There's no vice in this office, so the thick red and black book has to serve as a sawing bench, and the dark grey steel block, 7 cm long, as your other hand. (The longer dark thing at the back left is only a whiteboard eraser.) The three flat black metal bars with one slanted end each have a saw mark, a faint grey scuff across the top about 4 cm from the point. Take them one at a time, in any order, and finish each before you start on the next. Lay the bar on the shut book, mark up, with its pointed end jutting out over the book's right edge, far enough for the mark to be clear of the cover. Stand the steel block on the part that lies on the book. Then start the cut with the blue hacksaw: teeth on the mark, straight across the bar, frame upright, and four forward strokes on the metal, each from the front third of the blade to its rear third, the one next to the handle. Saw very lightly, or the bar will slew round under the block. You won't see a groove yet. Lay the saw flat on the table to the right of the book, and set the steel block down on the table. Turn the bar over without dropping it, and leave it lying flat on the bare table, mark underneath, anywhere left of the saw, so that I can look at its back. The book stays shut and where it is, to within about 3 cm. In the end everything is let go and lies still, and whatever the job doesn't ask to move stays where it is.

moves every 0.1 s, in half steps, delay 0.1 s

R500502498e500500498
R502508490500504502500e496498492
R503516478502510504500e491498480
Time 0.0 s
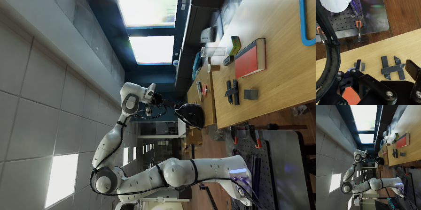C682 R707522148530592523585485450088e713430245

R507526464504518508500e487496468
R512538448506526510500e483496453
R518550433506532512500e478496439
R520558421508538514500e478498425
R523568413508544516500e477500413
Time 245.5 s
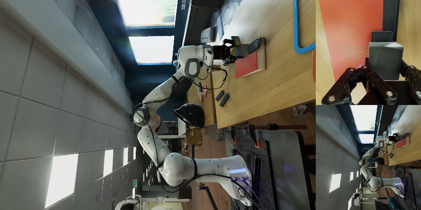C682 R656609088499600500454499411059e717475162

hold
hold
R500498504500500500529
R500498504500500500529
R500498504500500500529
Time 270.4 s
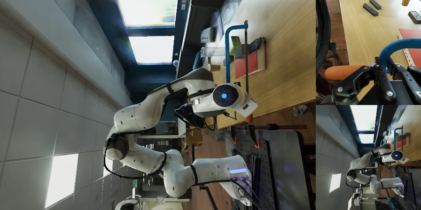C682 R666593155574553460454498411020e666451203

R490584490502494494490
R490600488
R492588488
R479568463
R466546435
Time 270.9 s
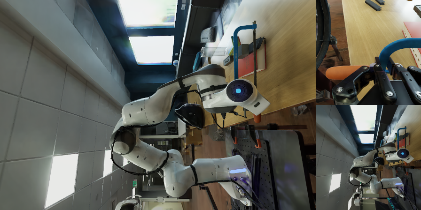C682 R665603155577552463456500410020e660458199

R464532429
R461528417
R461526411502504496490
R468526423502504494490
R467526417502504494490
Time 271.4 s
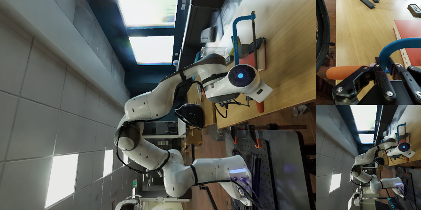C682 R658604142576553462457497410020e658463196

R465526411502502494490
R472528421502502494490
R469528415502502494490
R469530411502502492490
R474530421502502492490
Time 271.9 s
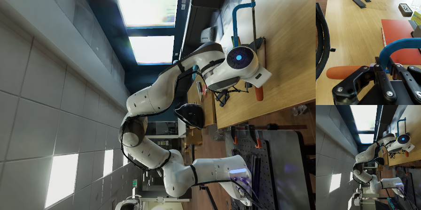C682 R652603131575554462456497410020e656467193

R471532415502500492490
R469532409502500494490
R474532421502500494490
R478502425502498494490
R480470431502498494490
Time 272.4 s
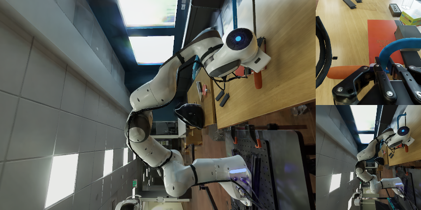C682 R645602118575553461455498411020e655472190

R501458472502498494490
R520454513502496494490
R537460545502496496490
R550474573502496496490
R559484588
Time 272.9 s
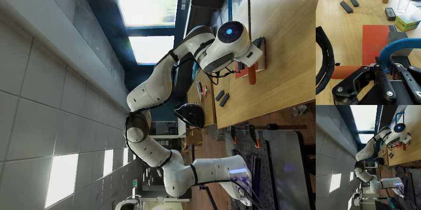C682 R644595116575553461455499411020e657470190

R563492596
R550498575
R548500575
R546502575
R549502585
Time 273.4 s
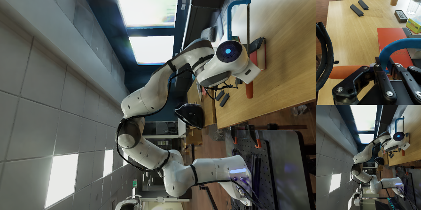C682 R652594130577552462455501411020e660462195

R540502569
R540500571
R540500575
R545500583
R534500565
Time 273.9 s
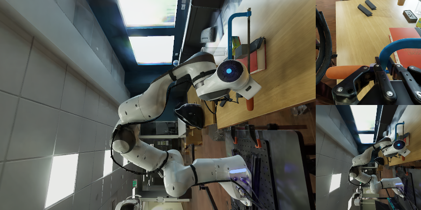C682 R659594144577552463456502410020e662457198

R532522557
R528546551
R519544535
R511564520
R502584502
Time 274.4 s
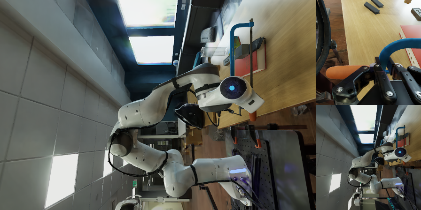C682 R665598155577552463456501410020e662456200

R496576494
R483560461
R468542431
R466532427
R461528415
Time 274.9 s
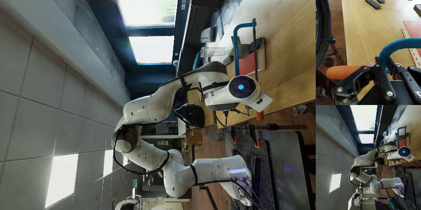C682 R663604152576553463457498409020e659460198

R459526409502504496490
R468526421502504494490
R467526415502504494490
R467526411502502492490
R474528421502502492490
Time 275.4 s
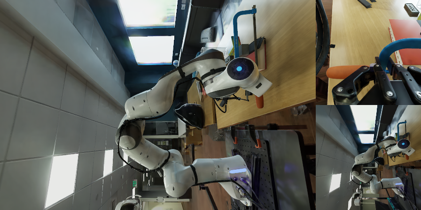C682 R655603138575554462457498410020e657464195

R471528413502502492490
R469530409502502494490
R474530419502502494490
R471530415502500494490
R469532409502500494490
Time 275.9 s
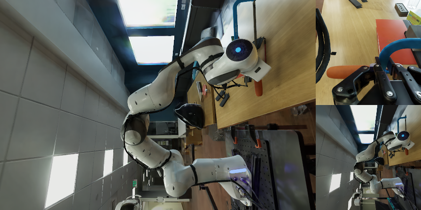C682 R649603126575554462456498410020e656469192

R476532421502500494490
R478502425500500494490
R480470431500498492490
R479452457508498508490
R475442481517496524490
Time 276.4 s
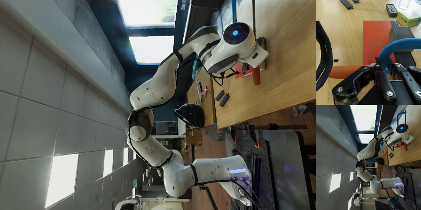C682 R643600114575554461455498411020e656472189

R462458515521496533490
R451474537523496539490
R453492547521498535490
R448510558519500535490
R444522560519500535490
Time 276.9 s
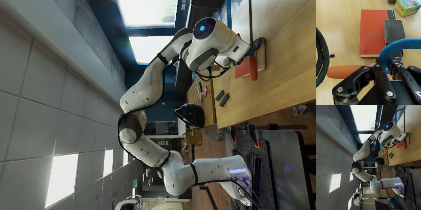C682 R632592117563571469456499410020e662463190

R446524556519498533490
R444526554521498533490
R440524552521498535490
R443524548519498533490
R441528548519498533490
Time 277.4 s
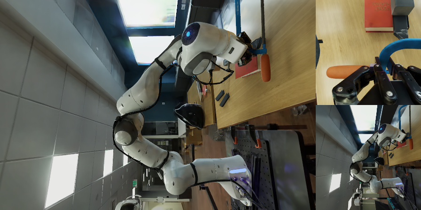C682 R619595128546586478456500410020e666459190

R439532550519498535490
R437534550519498535490
R437542548519498537490
R437548548521498537490
R441550542519498535490
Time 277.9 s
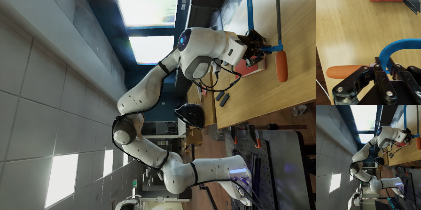C682 R607599138526596487456500410020e669459189

R449564536523496539490
R455576529525496545490
R468566517521496535490
R480566507523496539490
R482562503525496543490
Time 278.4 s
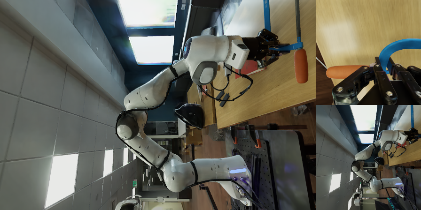C682 R599608145505600499456501410020e672462183

R482548501521496537490
R486544498521496537490
R484540498519496537490
R478534501519496539490
R476528501515494532490
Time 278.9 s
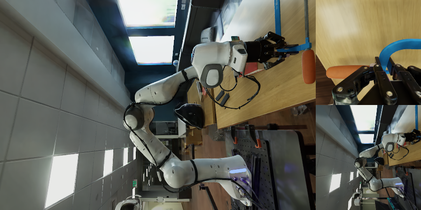C682 R600617145485598511455503411020e681469172

R476524501515494530490
R474520501513494528490
R472516501515496530490
R472516499515494532490
R474518497515494532490
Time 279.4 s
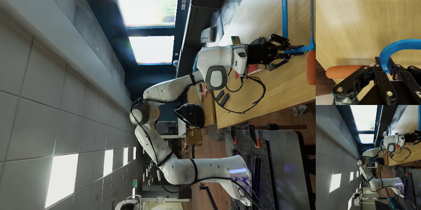C682 R601621146475595517455504411020e689476165

R474512493511492528490
R472506493509492522490
R468498493504492516490
R466494493502494514490
R466490493502494512490
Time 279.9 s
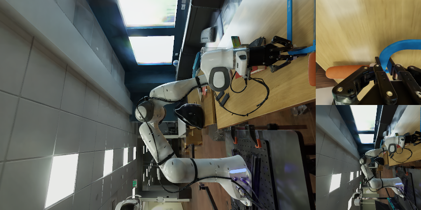C682 R601624146467592521455504411020e695482161

R470492491502494512490
R476496491502494510490
R486500490502496508490
R494504494
R498504498
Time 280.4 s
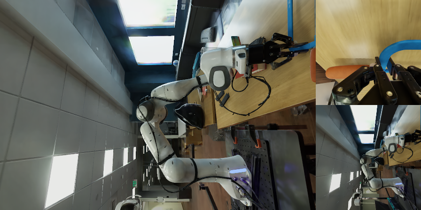C682 R597622145463590521457503410020e696483160

hold
hold
hold
hold
hold
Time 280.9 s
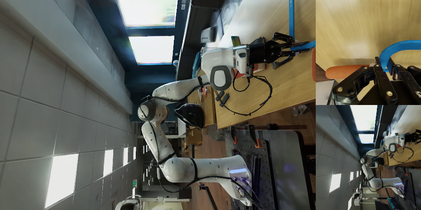C682 R597623145461590521457503410020e698485159

R504498500
R504500500
R504500500
R504500500
R504504500502500504490
R504510500506500510490
R504516500508500516490
R502520502513498520490
R498518504511498518522
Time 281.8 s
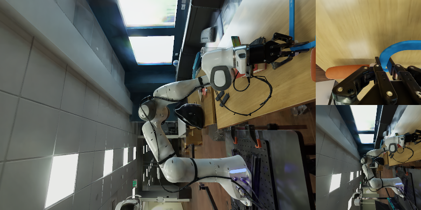C682 R598623145459589522456502410020e699486158

R494516504510496514522
R492512506508496508522
R490510508506498506514
R494512510506498504500
R496514510
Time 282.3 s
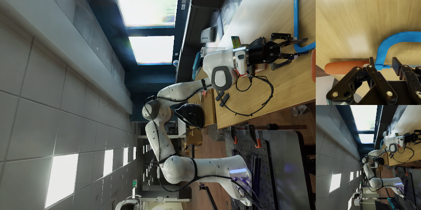C682 R597624144454585524456502410042e705491156

R500516508
R500514504
R500508502
hold
hold
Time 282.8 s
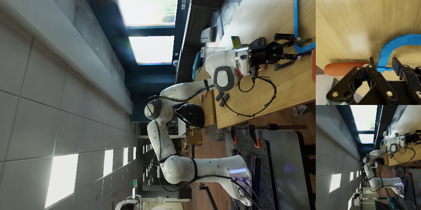C682 R597626146452584526457503410042e706494156

R502496500
R502452500
R504408500
R518378491498502494500
R540364489498502488500
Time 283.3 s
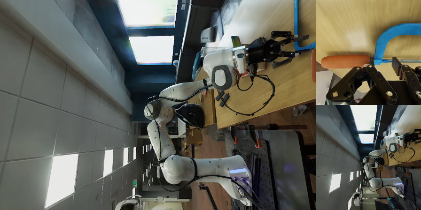C682 R594620144449582525457501410042e708492156

R567376478495500480511
R585390469493500474511
R595418463493498472520
R597438459493498472511
R591454461493496472510
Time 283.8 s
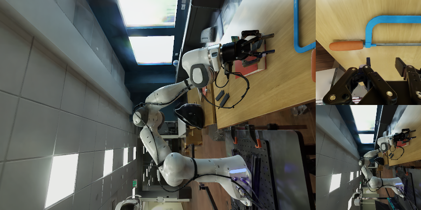C682 R601599135454586522456499410059e714476162

R589464459493496474512
R587468457493496474511
R587468453493496474509
R569476466495498478500
R569478460495498478508
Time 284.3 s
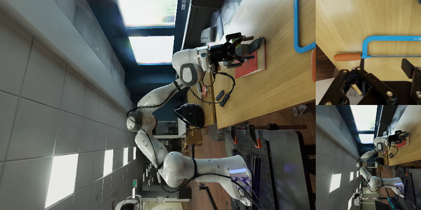C682 R616592124465592517457500410075e717466168

R571480454493498478508
R580480444491498476506
R565484456493500480500
R569486452491500480500
R570486448491502478500
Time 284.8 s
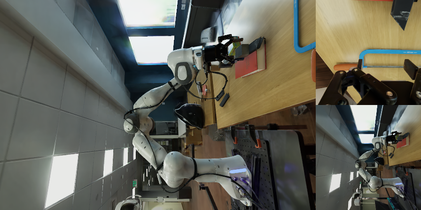C682 R625590116471595513458500409083e717462170

R580488440489502476500
R586488433489502474505
R586490429487502474505
R586490429487502472505
R561492450491502478500
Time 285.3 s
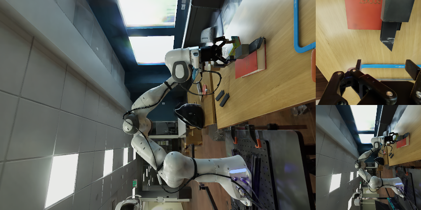C682 R638589105480598508458499409088e717460172

R559490450491502478500
R562492446491502476500
R574492436489502474500
R559490450491502478500
R551510452491502480500
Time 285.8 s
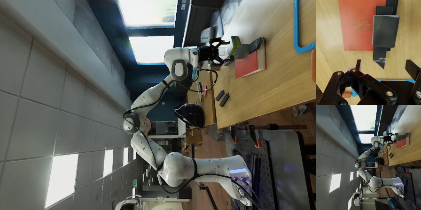C682 R649590095490599503458499409088e716461171

R547530455493502482500
R537532463494500484500
R521554469496500488500
R507568476498500492500
R497574480498498494500
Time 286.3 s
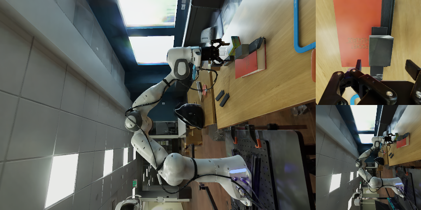C682 R656595089497600500456499410088e714463169

R491562480
R491554480
R493542480496496498500
R497534482494496498500
R497530482494496496500
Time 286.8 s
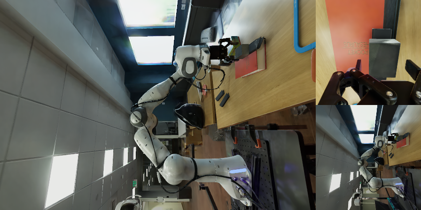C682 R656606088498600502456501410088e712470165

R498526484494498496500
R498522486494498496500
R498512490494498496500
R502504496494496496500
R504498500496496496500
